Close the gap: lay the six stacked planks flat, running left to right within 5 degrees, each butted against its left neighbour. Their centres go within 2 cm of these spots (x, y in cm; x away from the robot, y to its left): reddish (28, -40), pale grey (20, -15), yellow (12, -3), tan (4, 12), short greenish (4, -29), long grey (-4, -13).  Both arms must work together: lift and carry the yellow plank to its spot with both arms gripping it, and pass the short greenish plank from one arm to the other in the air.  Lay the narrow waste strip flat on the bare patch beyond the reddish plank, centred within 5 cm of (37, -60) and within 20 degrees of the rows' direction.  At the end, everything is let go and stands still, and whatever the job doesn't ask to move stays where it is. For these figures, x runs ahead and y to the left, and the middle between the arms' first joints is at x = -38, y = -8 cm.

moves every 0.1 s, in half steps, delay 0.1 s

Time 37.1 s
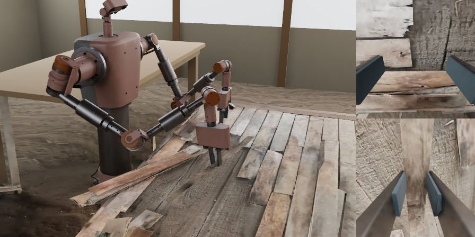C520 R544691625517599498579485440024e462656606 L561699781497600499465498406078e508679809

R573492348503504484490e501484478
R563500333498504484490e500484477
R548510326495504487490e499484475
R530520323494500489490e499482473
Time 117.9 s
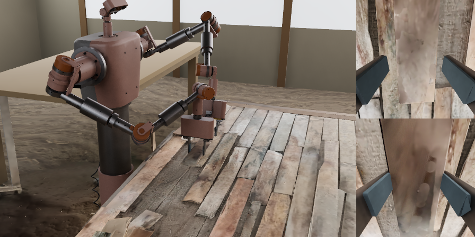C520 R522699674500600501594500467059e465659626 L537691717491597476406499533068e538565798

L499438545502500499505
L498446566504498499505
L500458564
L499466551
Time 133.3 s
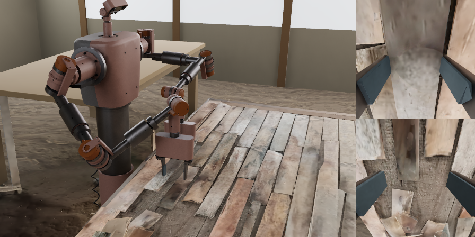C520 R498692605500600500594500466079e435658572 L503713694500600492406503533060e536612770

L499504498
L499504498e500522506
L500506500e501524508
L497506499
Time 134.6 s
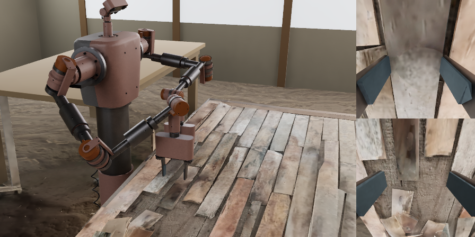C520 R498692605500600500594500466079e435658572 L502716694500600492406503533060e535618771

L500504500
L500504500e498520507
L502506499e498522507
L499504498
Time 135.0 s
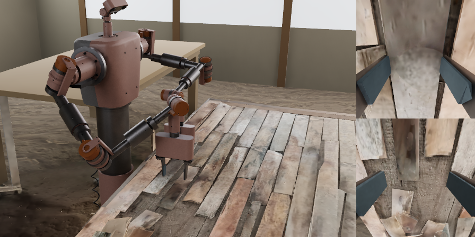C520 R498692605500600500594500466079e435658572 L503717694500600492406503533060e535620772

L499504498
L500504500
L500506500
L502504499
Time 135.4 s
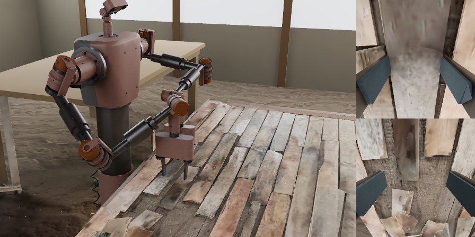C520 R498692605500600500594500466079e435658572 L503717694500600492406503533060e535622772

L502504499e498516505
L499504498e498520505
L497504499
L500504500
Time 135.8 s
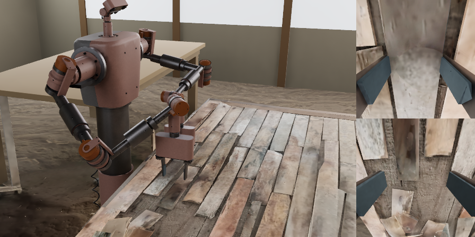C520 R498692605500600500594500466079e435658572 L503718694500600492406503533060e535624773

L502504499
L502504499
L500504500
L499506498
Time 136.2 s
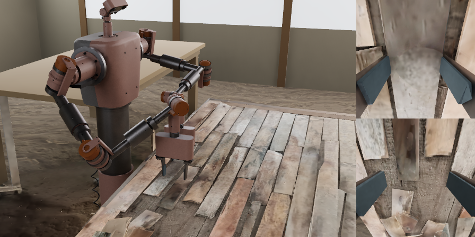C520 R498692605500600500594500466079e435658572 L503719694500600492406503533060e534625773

L499504498e498516505
L500504500e498518505
L500506500
L500504500
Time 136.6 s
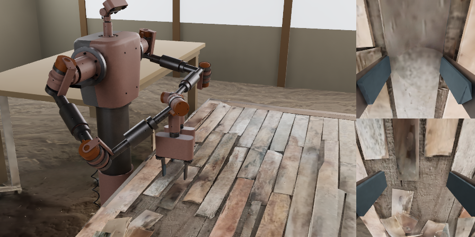C520 R498692605500600500594500466079e435658572 L503719694500600492406503533060e534627773

L500500500
hold
L500500500
L500498500
hold
L502498506
L505496509
L505498507500500500514
hold
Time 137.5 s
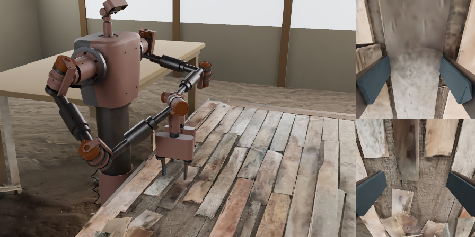C520 R498692605500600500594500466079e435658572 L503719695500600492406503533062e535627774

hold
L500498500500500500489
L500498500500500500489
L500500500500500500495
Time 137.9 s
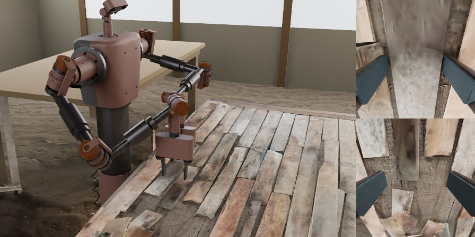C520 R498692605500600500594500466079e435658572 L504719695500600492406503533067e535627775

hold
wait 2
L500476500
L500452500
L508430510
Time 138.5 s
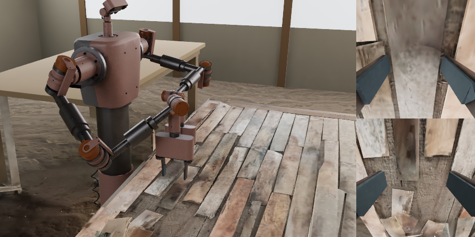C520 R498692605500600500594500466079e435658572 L503715695500600492406503534065e536624776

L513420523
L524418544503500501514
L530418559503502503514
L530432553503500503505
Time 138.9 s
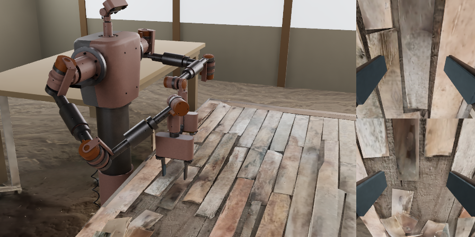C520 R498692605500600500594500466079e435658572 L506701702499600494406501534076e540616781

L523446541
L512472521
L504490505
hold
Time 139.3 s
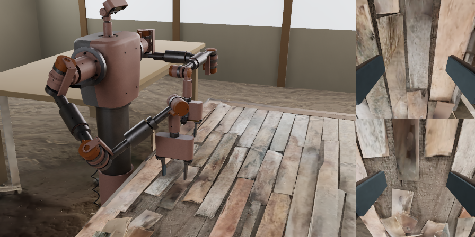C520 R498692605500600500594500466079e435658572 L511692709498600494406500533078e543611788

hold
hold
hold
hold
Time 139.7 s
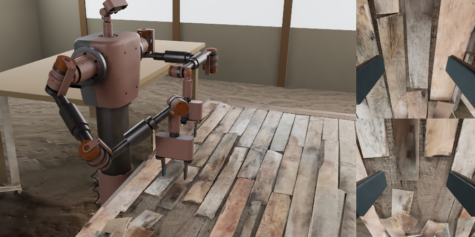C520 R498692605500600500594500466079e435658572 L511692709498600494406500533078e543611788

hold
hold
hold
hold
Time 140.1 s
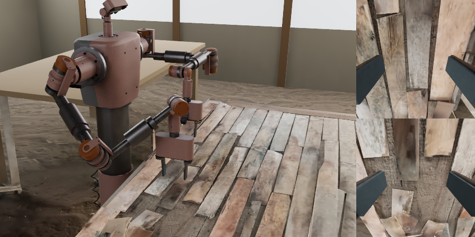C520 R498692605500600500594500466079e435658572 L510692709498600494406500533078e543611788

hold
hold
hold
hold
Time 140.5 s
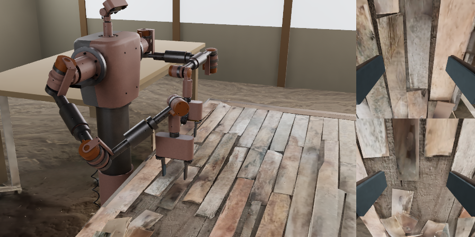C520 R498692605500600500594500466079e435658572 L510692709498600495406500533078e543611788

done
